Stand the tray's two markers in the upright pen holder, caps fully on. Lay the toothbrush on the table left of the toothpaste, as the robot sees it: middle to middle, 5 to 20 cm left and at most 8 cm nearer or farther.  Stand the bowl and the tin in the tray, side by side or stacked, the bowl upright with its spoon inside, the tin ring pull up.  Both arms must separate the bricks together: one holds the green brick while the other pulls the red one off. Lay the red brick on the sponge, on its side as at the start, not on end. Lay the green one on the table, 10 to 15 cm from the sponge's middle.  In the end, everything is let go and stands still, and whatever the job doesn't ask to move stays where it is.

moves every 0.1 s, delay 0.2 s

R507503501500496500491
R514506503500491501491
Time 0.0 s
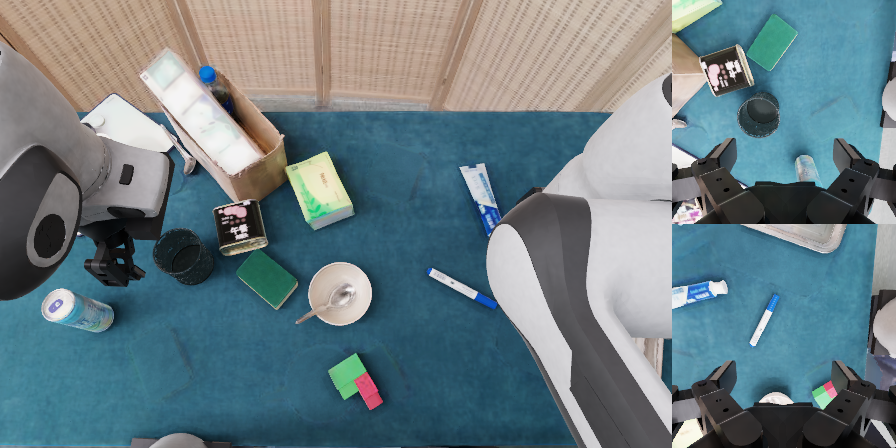C568 R562642289501600495499495400085e559553174 L436640295499600498498498400085e434553179

R526512505500484501476
R537518507501479501484
R543524508500476501474
R545528509500475501488
R544530509499474501483
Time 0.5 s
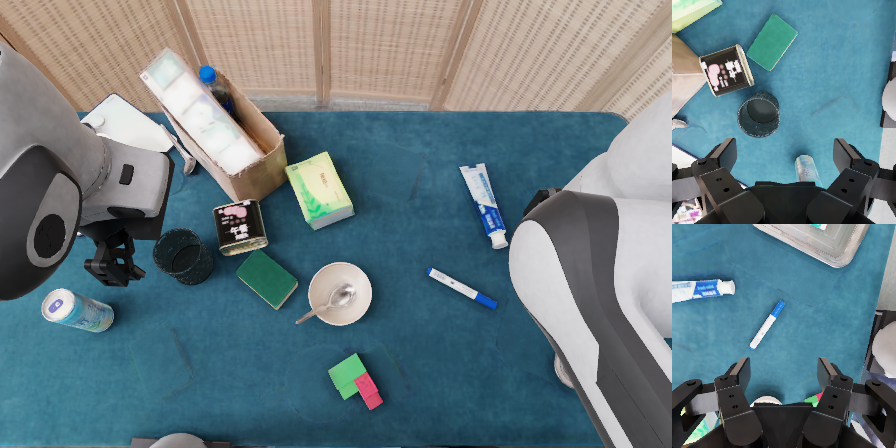C568 R568642290500600496515497401060e561552175 L436640295499600498498498400085e434553179

R544530509499474500493
R543529509499473500492
R543528509499473500500
R543526510499473500500
R544525511499473499500
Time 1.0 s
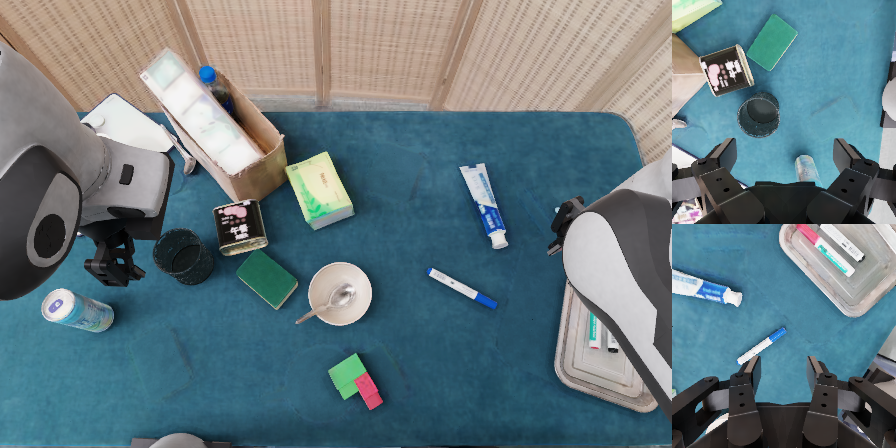C568 R584650293499600498547499412041e565550182 L436640295499600498498498400085e434553179

R544524512499473499500
R544524513499473499500
R544524513499473498500
R545525513499473498500
R546525513498473498500
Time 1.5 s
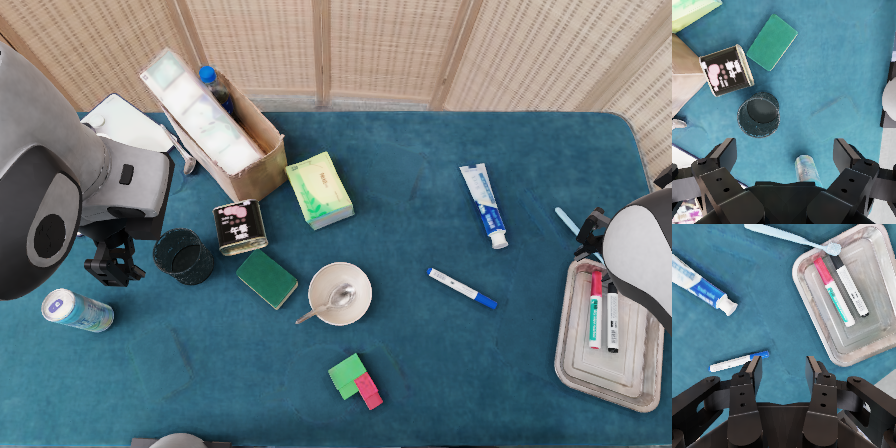C568 R599658295498600500574501433040e568548191 L436640295499600498498498400085e434553179

R546525513498473498500
R547525513498474498500
R546526513499474498500
R545526514499474498500
R543526514499474499500
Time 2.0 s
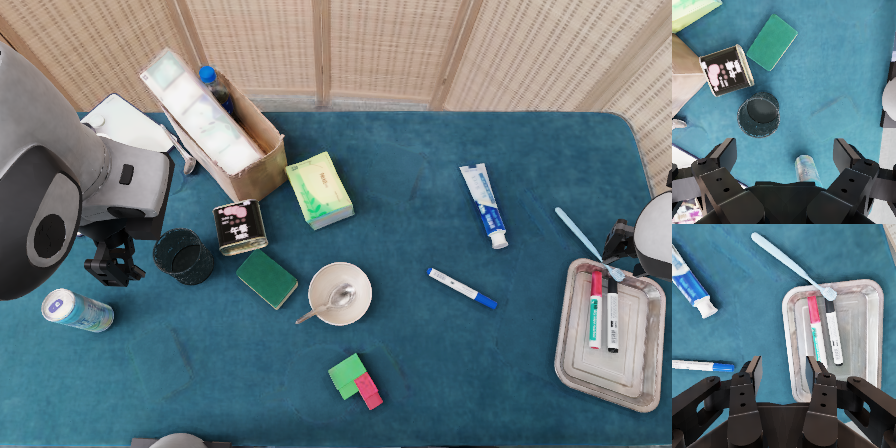C568 R615665298499600500592501462040e572546203 L436640295499600498498498400085e434553179

R532520511498482499500
R530519511498484499500
R527517511498485499500
R526516510499485499500
R522514507499489498500
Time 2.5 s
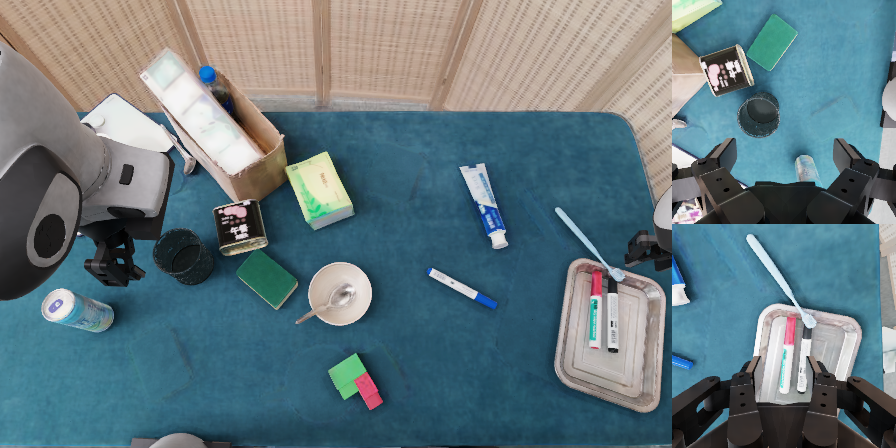C568 R627671301499600500599501489040e573546216 L436640295499600498498498400085e434553179

R520513506499491498500
R517512506499492499500
R516511505499492499500
R516511504499493499500
R516511504499494499500
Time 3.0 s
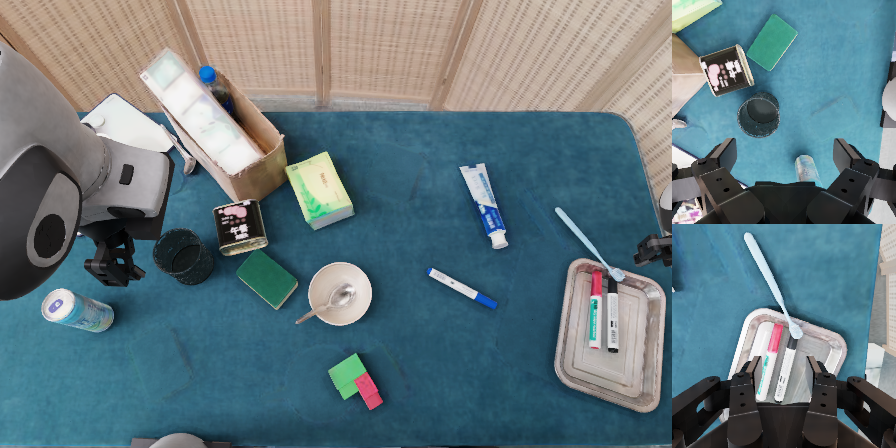C568 R633674303499600500600501504040e572547225 L436640295499600498498498400085e434553179

R515511503499495499500
R515510502499496499500
R515510502499496499500
R513508501
R511507500
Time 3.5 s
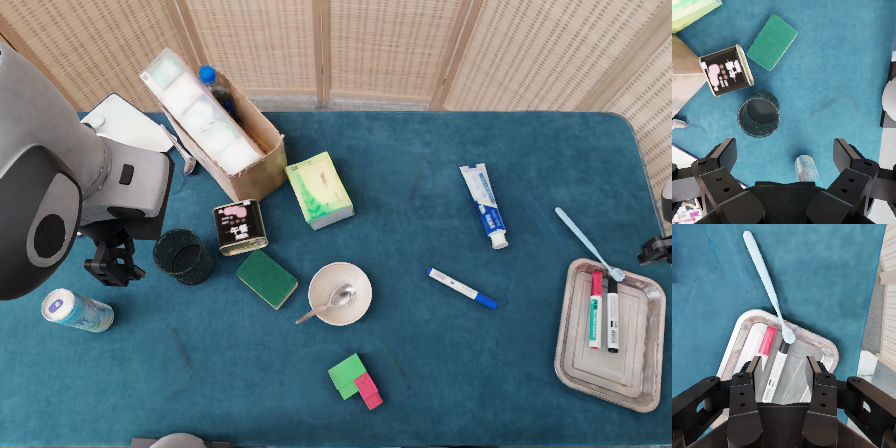C568 R637676305499600500599501512040e572548229 L436640295499600498498498400085e434553179

R508506500
R507506500
R506506500
R506506500
R506506500
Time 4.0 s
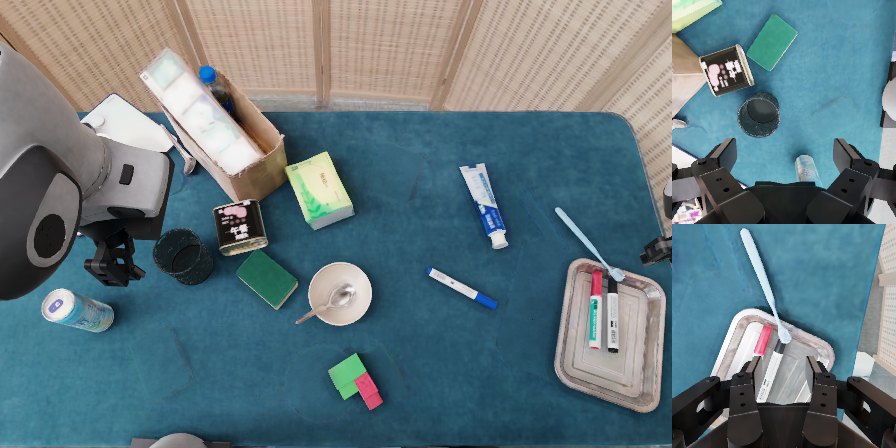C568 R638676305500600500599500513040e572549231 L436640295499600498498498400085e434553179

R505505500
R503503501
hold
R499499502
R498498501
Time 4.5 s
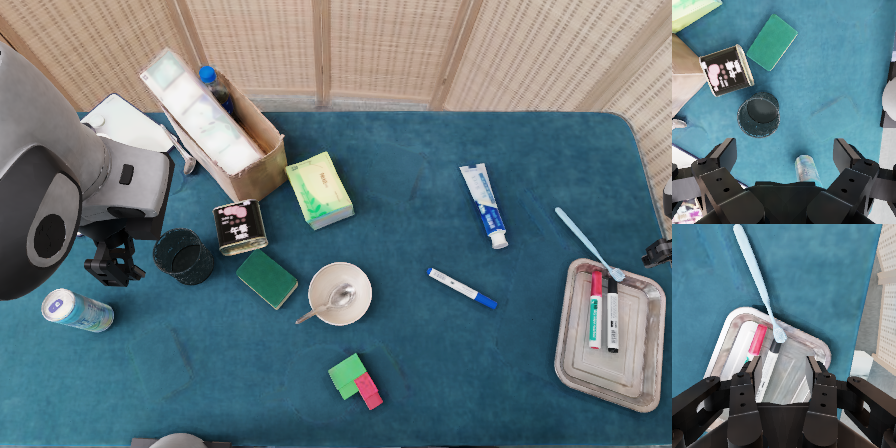C568 R640678304500600499599500513040e572550233 L436640295499600498498498400085e434553179

R498498500
R498498499
R499499499
R498499499
R498499500
R498499500
R498498500
R498498500
R498498499
R498498499
R498498499
R498498499
R498499499
R498499499
R498500499
R498500498
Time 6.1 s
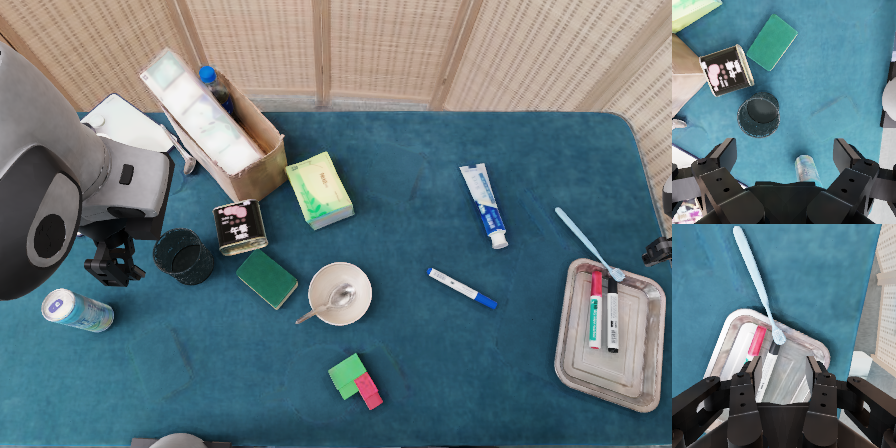C568 R640678305500600500599500513040e572550234 L436640295499600498498498400085e434553179

R498501498
R498501498
R497502500500506500500
R497503503500512500500
R496504507500519500500
R495505510500523500500
R494507512500526500500
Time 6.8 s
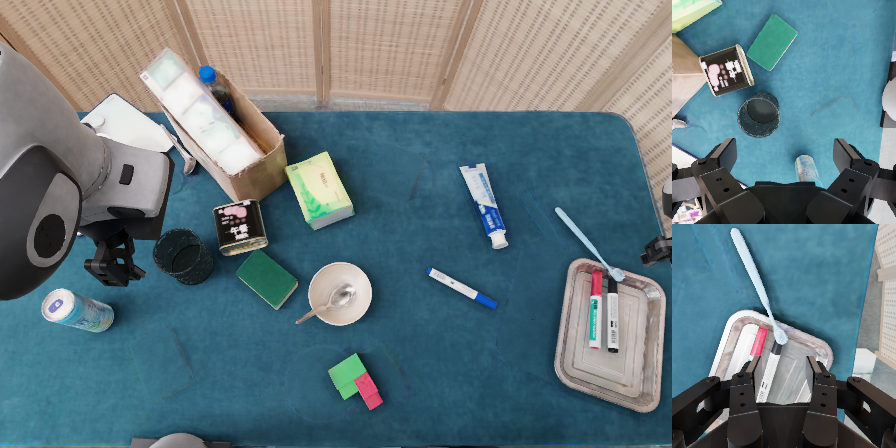C568 R639678305500600500600500507040e572550233 L436640295499600498498498400085e434553179

R495508513500527499500
R496509513499527499500
R497511514499527498500
R498513515498528498500
R500514515498528498500
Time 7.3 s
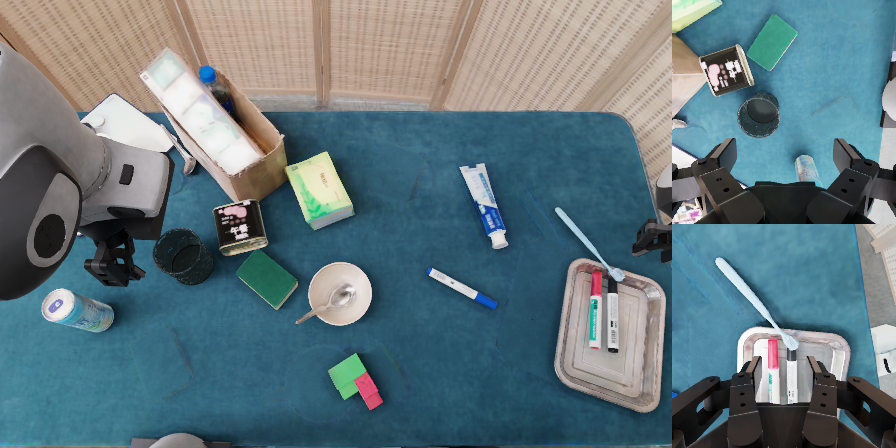C568 R636678307498600501597502474040e571550234 L436640295499600498498498400085e434553179

R501515516497528497500
R503515516497527497500
R504514518497527496500
R505513519497527496500
R506513520497527496500
